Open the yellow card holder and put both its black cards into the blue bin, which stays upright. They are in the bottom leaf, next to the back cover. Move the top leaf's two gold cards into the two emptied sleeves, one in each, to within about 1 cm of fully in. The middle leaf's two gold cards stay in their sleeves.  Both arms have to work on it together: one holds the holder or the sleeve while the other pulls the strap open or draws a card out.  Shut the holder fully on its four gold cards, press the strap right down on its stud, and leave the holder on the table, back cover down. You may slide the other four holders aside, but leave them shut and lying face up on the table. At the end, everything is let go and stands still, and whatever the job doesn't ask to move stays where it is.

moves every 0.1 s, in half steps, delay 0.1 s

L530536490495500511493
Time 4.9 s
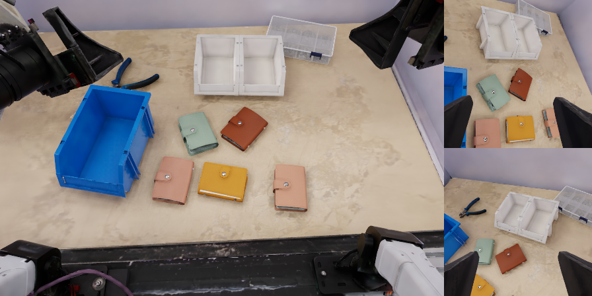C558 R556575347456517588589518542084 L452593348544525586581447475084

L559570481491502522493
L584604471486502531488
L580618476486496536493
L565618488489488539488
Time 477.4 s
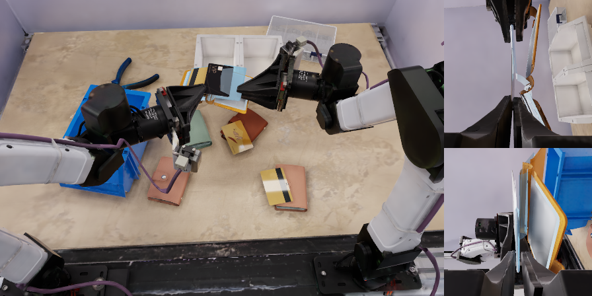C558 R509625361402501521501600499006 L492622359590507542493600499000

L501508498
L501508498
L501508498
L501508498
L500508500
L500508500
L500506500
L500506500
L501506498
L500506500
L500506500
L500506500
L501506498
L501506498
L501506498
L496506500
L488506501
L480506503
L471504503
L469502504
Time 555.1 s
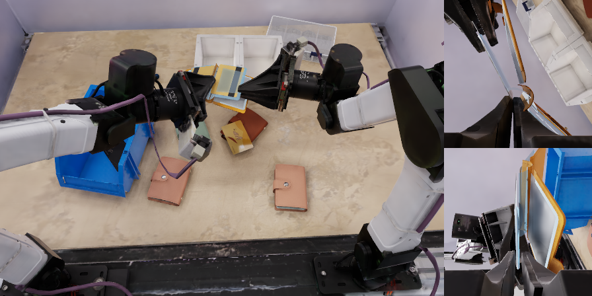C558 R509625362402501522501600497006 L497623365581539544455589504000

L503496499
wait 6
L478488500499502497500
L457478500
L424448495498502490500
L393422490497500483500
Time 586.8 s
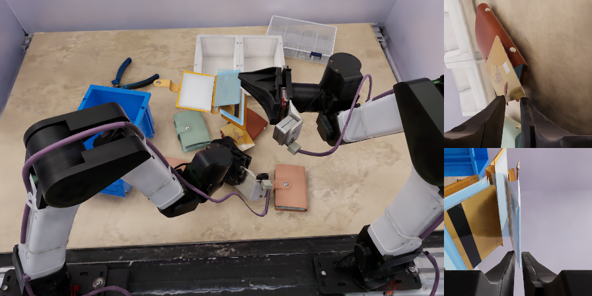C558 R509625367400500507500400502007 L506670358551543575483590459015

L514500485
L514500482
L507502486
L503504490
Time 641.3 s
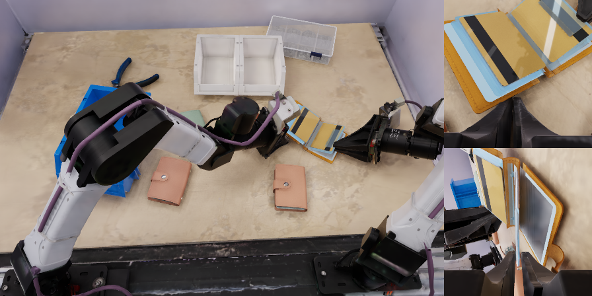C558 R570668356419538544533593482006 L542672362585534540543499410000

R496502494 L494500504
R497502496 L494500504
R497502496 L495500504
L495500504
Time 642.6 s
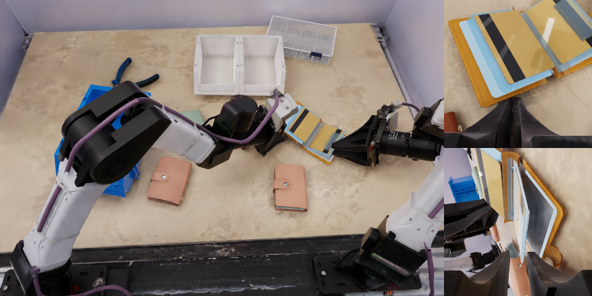C558 R569669354418539542533592480018 L540672365583535543546500411000

R521500499 L514500482496508498500
R535498493504502497500 L514500482496508498500
R548484484497502487506 L513500484496508498500
R561466486496502478506 L510500485496506498500
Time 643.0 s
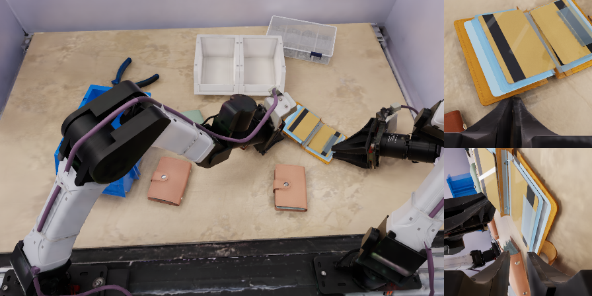C558 R570670352418539541533592478018 L539672365583535544547500412000

R562452489491502461508 L508500488498506499500
R562442493489502447505 L508500488
R560440501487506433505 L507500490
R559446508482512426500 L506500492
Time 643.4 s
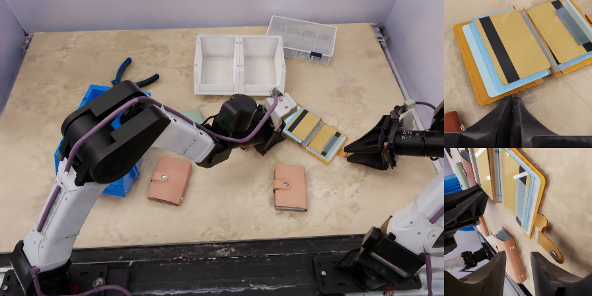C558 R576666349425554538547584473026 L540672365583536542546500411000

R558458510478516424500 L505500494
R554466512475518422500 L504500497
R548476516483518442500
R541482517491516461500
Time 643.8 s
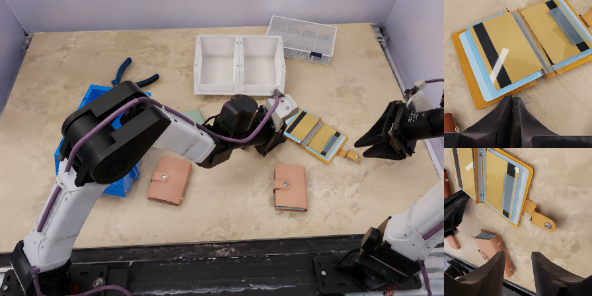C558 R582660348449580532572560464028 L541672364584536541544499410000

R535486516499514479500
R528484516504510488500
R523480521507508490500
R520480522508508493500
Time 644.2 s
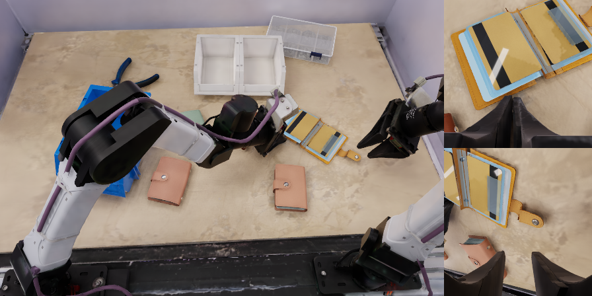C558 R584661347458586528576550459028 L541672364584536541544499410000

R519480521510506494500
R514484516509504496500
R509488509506502496500
R504494506
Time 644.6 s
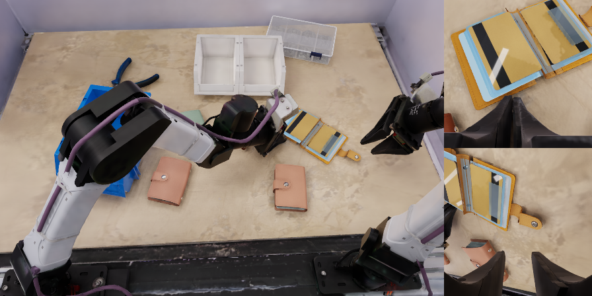C558 R586659349461587531576549458028 L541672364584536541544499410000

R503498504
hold
hold
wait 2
R476518503500508500489 L496482498
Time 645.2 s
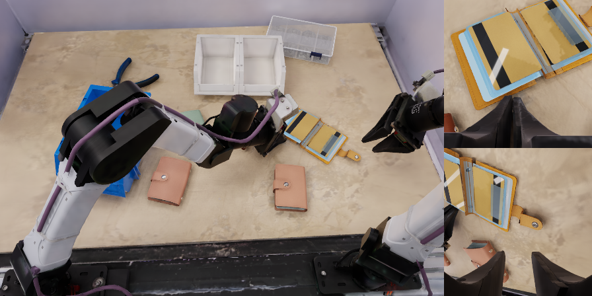C558 R586658350462587532576549458028 L541672364584536541544499410000

R453534508500518500489 L495464493
R430550509500526500481 L508458488487486507514
R415556508499530502489 L524452483476474512509
R436556515500528500487 L545454478462460517519
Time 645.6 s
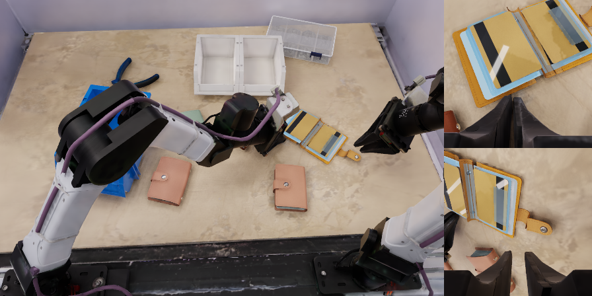C558 R579662350464587534574549453008 L541670363582539542546498411006

R460554520502524501500 L553464475453450521509
R483550520503518499500 L544484475445442528519
R488552514500512500500 L529512479440436534512
R489550503497506501500 L506562483449448534509
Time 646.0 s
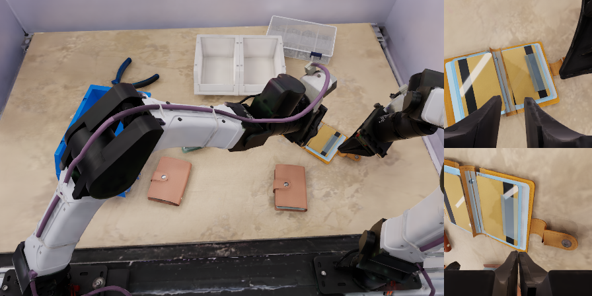C558 R573668353468586540569550447000 L556654360574547549561486422027

R488550496495504502500 L481610481457462536500
R489546490493502501500 L463628481467476535500
R490544488493500501500 L470602489477484527500
R489538486493500501500 L483560494488488514500
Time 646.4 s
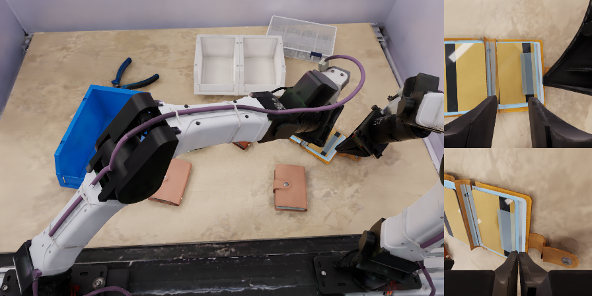C558 R573671355469586542568550446000 L558661358559563550574481436032

R487534482493498501500 L490530497495492506500
R488528480492498503500 L494520499498494504500
R488526480492498503500 L495518497498496504500
R488526480492498503500 L495518497498496504500
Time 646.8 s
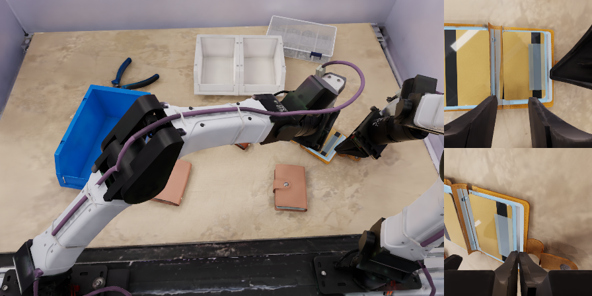C558 R574673355470586542568550446000 L557664358556566550576482438032

R488526480492498503500 L496518498
R487524482492498503500 L496518498
R490514488 L497518496
R495510493 L497518496
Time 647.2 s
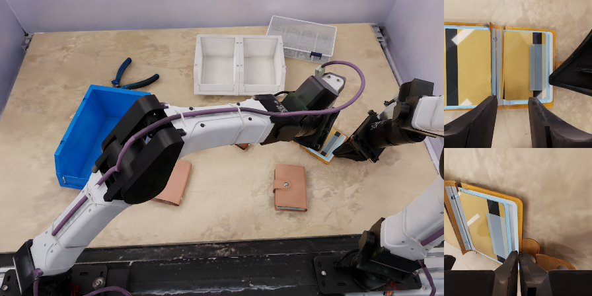C558 R573675354469586540568550446000 L556664358555566550577482439032

R495508493 L496514498
R495510493 L498508499
R493510492 L497504501
R495508493
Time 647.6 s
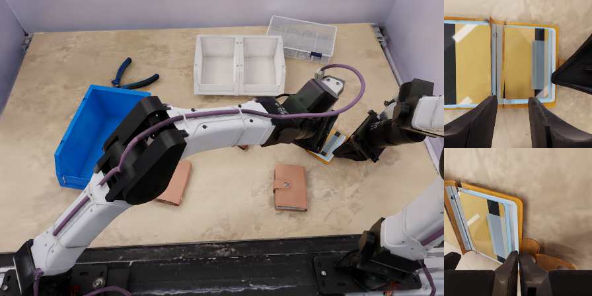C558 R573675354469586540568550446000 L556666358554567550578483440032

R495508493
R495510493 L502508501509498496500
R495510493 L504514502516496490500
R495508493 L504520502520496488505
R495508493 L510504503521498486505
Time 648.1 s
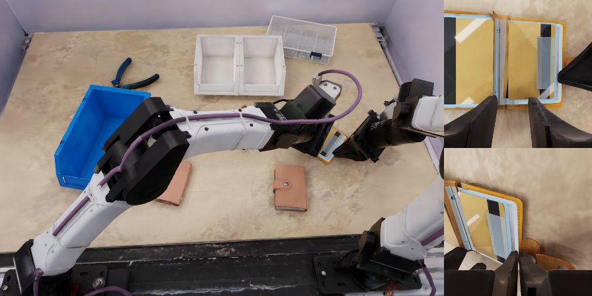C558 R573675354469586540568550446000 L556670357554566552578483440032

R495510493 L503492508516498490500
R495510493 L498494508510500494500
R495510493 L496496507506500496500
R495510493 L496498507506502496500
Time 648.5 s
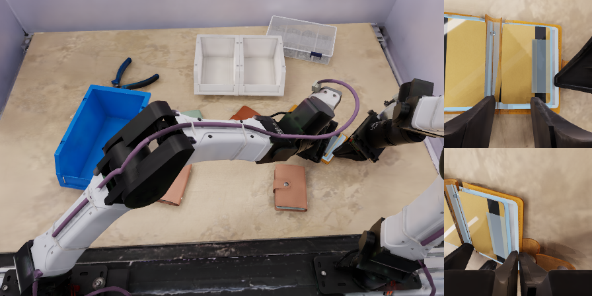C558 R573675354469586540567550445000 L557671357556561557579484440036

R495510493 L500498504
R495510493 L501498503
R495510493 L504498500
R495510493 L504498500
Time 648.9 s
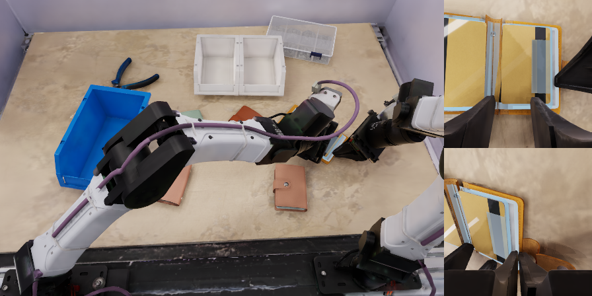C558 R573675354469586540567550445000 L557671357555560558579485440036

R495510493 L507496499
R495510493 L510496498
R495510493 L511498497
R495510493 L514498494
R495510493 L514498494
R495510493 L513498496
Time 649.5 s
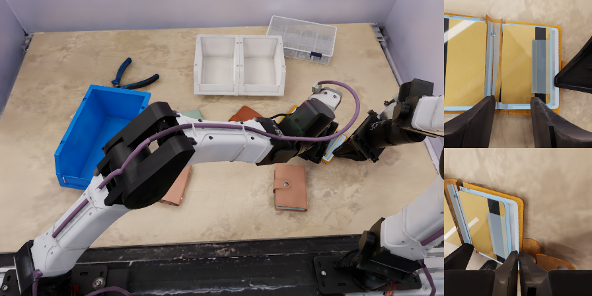C558 R573675354469586540567550445000 L557671357555560558579485441036

R495510493 L513498496
R495510493 L513498496
R495510493 L513498496
R495510493 L513498496
R495510493 L513496496
R495510493 L513496496
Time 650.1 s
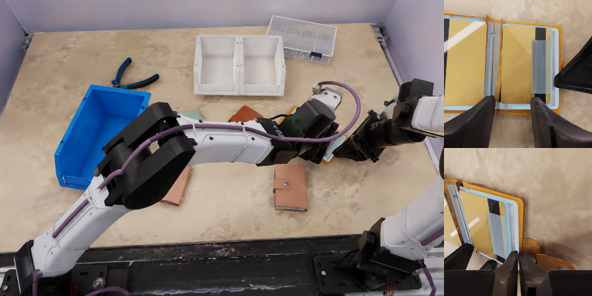C558 R573675354469586540567550445000 L557671357555559559579486441036

R495510493 L511496497
R495510493 L511496497
R495510493 L511496497
R495510493 L511498497
R495508493 L508496497
R495510493 L507494499
R495510493 L504492500
R495510493 L504492500
R495510493 L504492500
R495510493 L505492498
R496510491 L506490496
R496510491 L508492497
R495510493 L509492496
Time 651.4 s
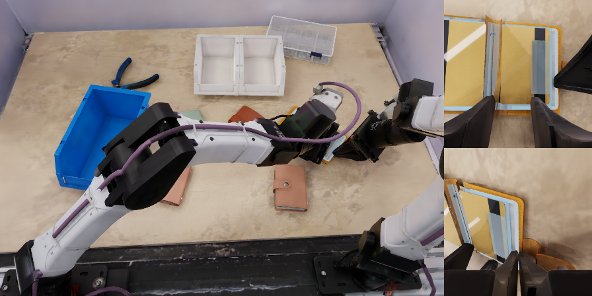C558 R573675354469586540567550445000 L557671357555559559579486440037

R495510493 L510490494
R495510493 L510490494
R495510493 L509490496
R495510493 L509490496
R496510491 L510490494
R496510491 L509492496
R495510493 L509492496
R495510493 L503496499
R496510491
R495510493
R495510493
R495510493
R495510493
R496510491
R496510491
R496510491
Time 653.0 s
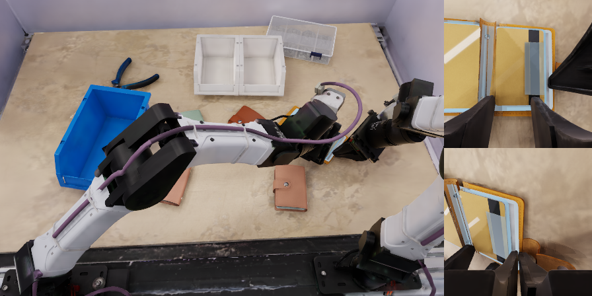C558 R573675354469586540567550445000 L559670356556558559578485439037

R495510493
R495510493
R495510493
R496510491 L497490501
R496510491 L494482504
R495510493 L487460512498500499512
R496510491 L483438520498500499512
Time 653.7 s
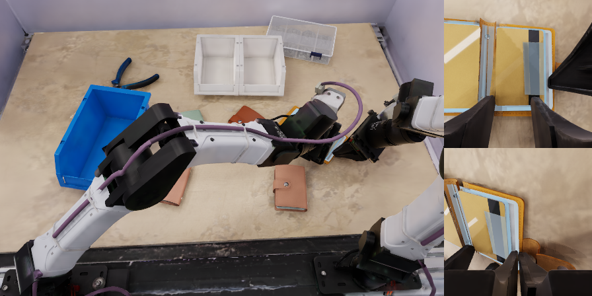C558 R573675354469586540567550445000 L559670356557558558578485439038

R496510491 L466434545491500500516
R495510493 L444434570486498502508
R495510493 L439444570487496503505
R496510491 L426456583485494503507
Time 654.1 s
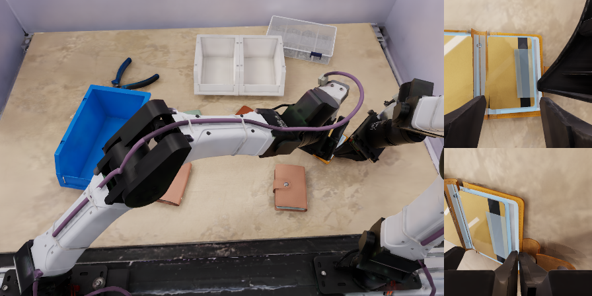C558 R573675354469586540567550445000 L560665359561560552575479437056

R495510493 L425466576482496504506
R496510491 L435470561482500504505
R495510493 L444490552484500505500
R495510493 L446520544485500508500
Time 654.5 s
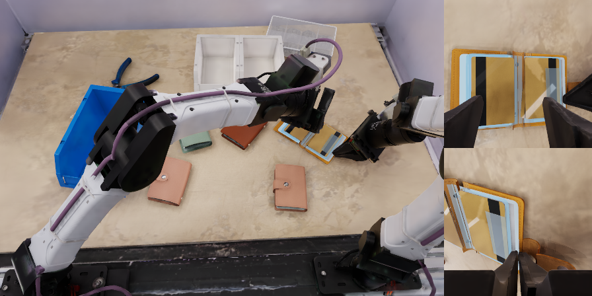C558 R573675354469586540567550445000 L553659370562561549575473439062

R495510493 L451538531487500512500
R495510493 L457560523488500514500
R496510491 L459568515492498516500
R496510491 L463564515494498515500
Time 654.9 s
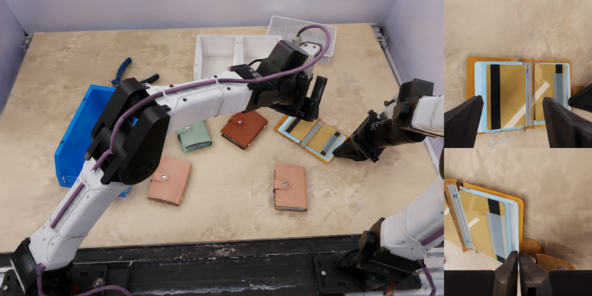C558 R573675354469586540567550445000 L551658374564562546574469440062

R496510491 L464554518497496514500
R495510493 L463550519498496513500
R495510493 L463550519499496511500
R495510493 L465544520499496511500
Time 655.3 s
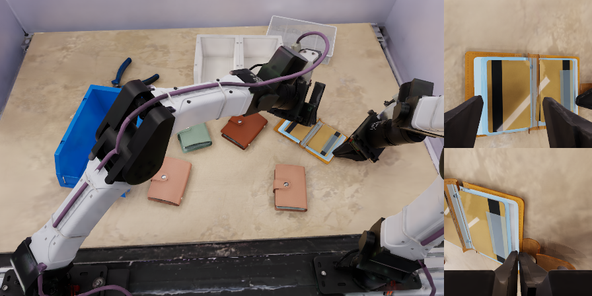C558 R573675354469586540567550445000 L551663374563564544574469440062

R496510491 L465546520501496512500
R496510491 L463552519501496512500
R495510493 L463552519501494512500
R495510493 L461548518498494513500
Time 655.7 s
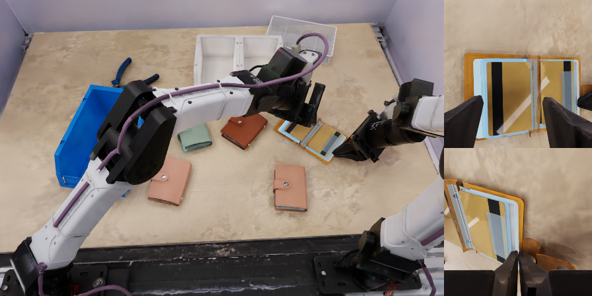C558 R573675354469586540567550445000 L552664374564563544573469439062

R495508493 L460546516498494513500
R496510491 L460544516498494513500
R496510491 L460542516498494513500
R496510491 L460542516498494513500
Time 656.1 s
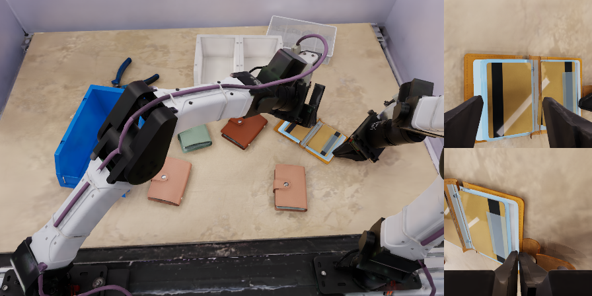C558 R573675354469586540567550445000 L552665374564563544573469439062

R495510493 L463538515498494513500
R496510491 L473528513500496509500
R495510493 L486516506501498507500
R495510493 L495508497
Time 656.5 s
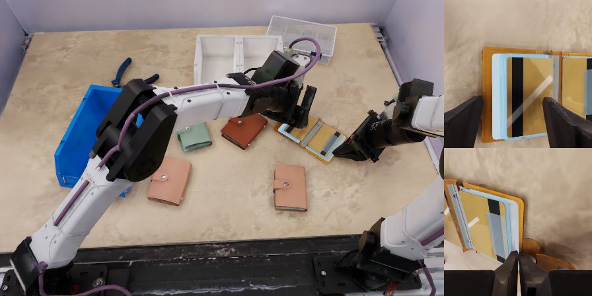C558 R573675354469586540567550445000 L547669376560566544575471441062

R496510491 L500502496
R496510491 L501500494
R496510491 L501500494
R495510493 L500500496
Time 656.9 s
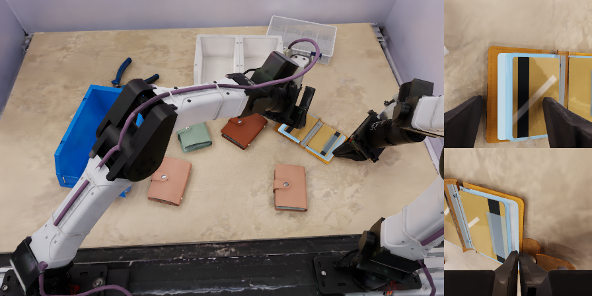C558 R573675354469586540567550445000 L546670377559567545576472441062

R496510491
R496510491
R496510491
R496510491
R495510493
R495510493
R495510493
R495510493 L503498495497500496509
R496510491 L505496494494500495509
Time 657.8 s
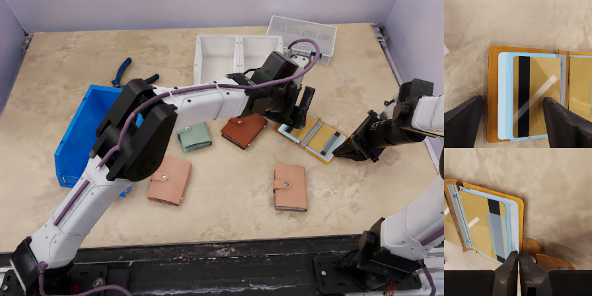C558 R573675354469586540567550445000 L546670377559567545576472441063

R496510491 L506494492490500493513
R495510493 L505494494488500492508
R496510491 L506494492488500492506
R496510491 L508496488490500493500
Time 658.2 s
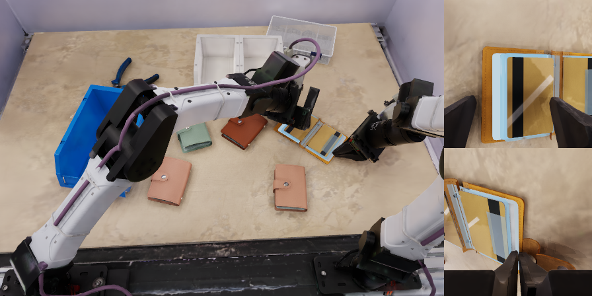C558 R573675354469586540567550445000 L547669376561566544575470441077

R496510491 L512498486489500495500
R495510493 L514498485491500495500
R496510491 L514494487491500495500
R496510491 L516492486494500495500
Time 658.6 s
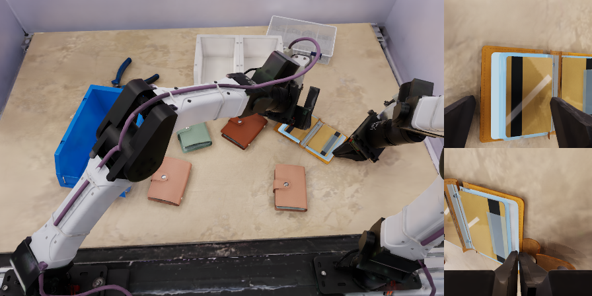C558 R573675354469586540567550445000 L547669376561567544576469442078

R495508493 L518488487494502495500
R496510491 L521484486496502494500
R495510493 L522478487496502494500
R496510491 L523472489496502494500
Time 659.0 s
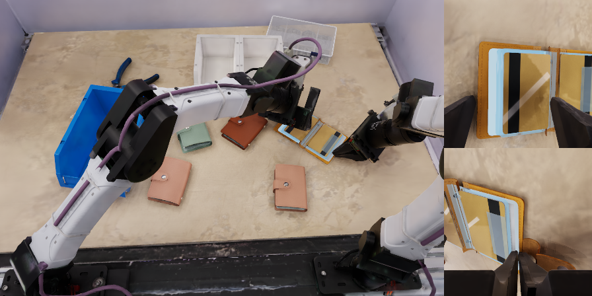C558 R573675354469586540567550445000 L548669375560568543576469443078

R496510491 L522466491499500493500
R495510493 L523462494500500491500
R495508493 L520468497500500491500
R496510491 L518468500500500491500
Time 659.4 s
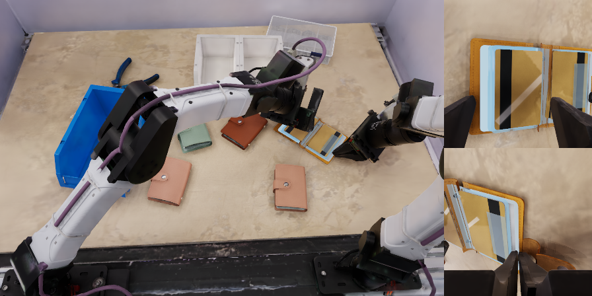C558 R573675354469586540567550445000 L549668373560569541576468443078

R495510493 L518466505503500490500
R495510493 L520466506503500490500
R495510493 L520466506503500490500
R495510493 L520466506503500490500
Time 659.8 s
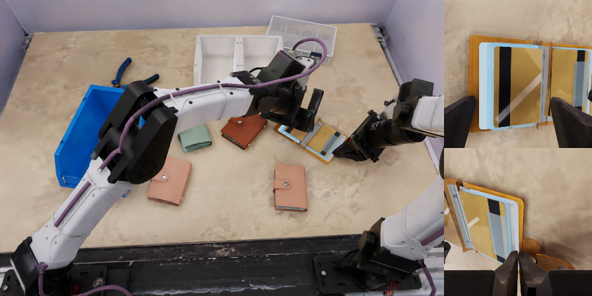C558 R573675354469586540567550445000 L549668372559569541576468443078

R495510493 L518472505503500490500
R496510491 L513484500501500494500
R496510491 L509492500
R496510491 L506492501
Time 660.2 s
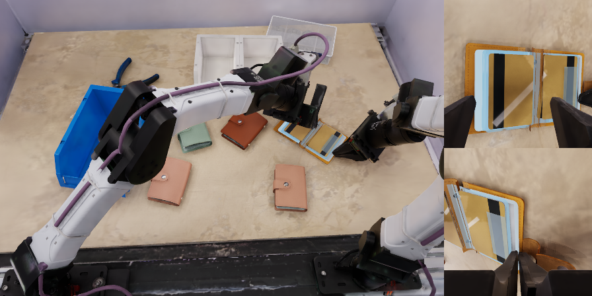C558 R573675354469586540567550445000 L550665373561568541575467443078

R495510493 L505494503
R496510491 L503496504
R495510493 L502496505
R495510493 L503496504
R496510491 L501498503
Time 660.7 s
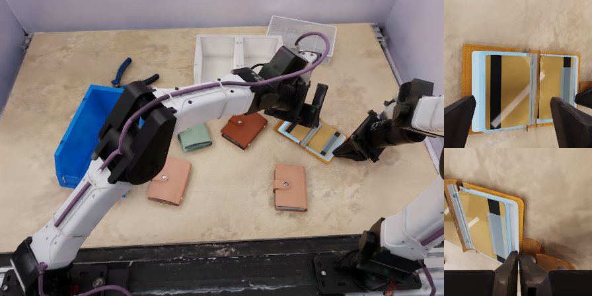C558 R573675354469586540567550445000 L551665373562567541575466443078

R496510491
R495510493
R496510491
R495508493
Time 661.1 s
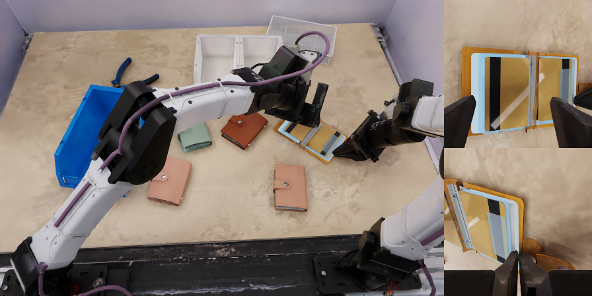C558 R573675354469586540567550445000 L551664373562566542575466443078

R495510493 L489504508503500504500
R496510491 L483508511505500507500
R496508491 L478510516507500508500
R495510493 L479512514507500508500
R496510491 L480516512507500508500
R496510491 L478522511505498507500
R495510493 L477524511504498506500
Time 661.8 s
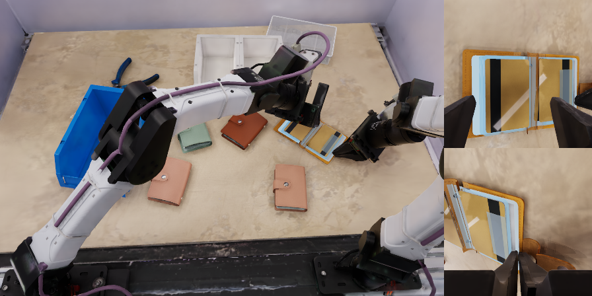C558 R573675354469586540567550445000 L551664373563565542574467441078

R495508493 L475528510503498508500
R496510491 L476526512504498506500
R496510491 L477522515504498506500
R496510491 L477522515502498505500
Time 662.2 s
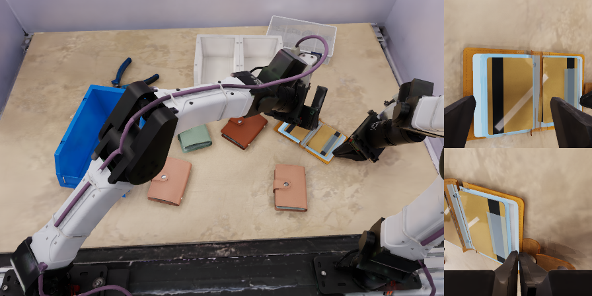C558 R573675354469586540567550445000 L551666373562566542574468441078

R495510493 L478516513502498505500
R495510493 L478516511501498507500
R496510491 L478518509501498507500
R496510491 L478518507501498507500
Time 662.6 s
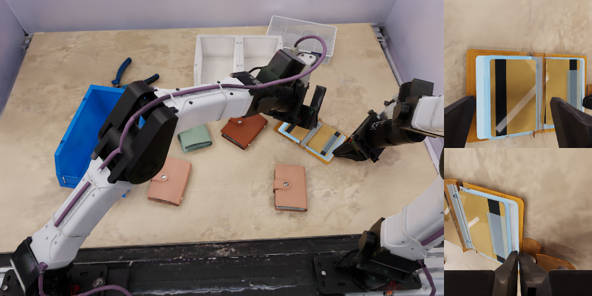C558 R573675354469586540567550445000 L551666374563565543574468441078

R496510491 L481518506501498507500
R496510491 L486510506
R495508493 L493500505
R496510491
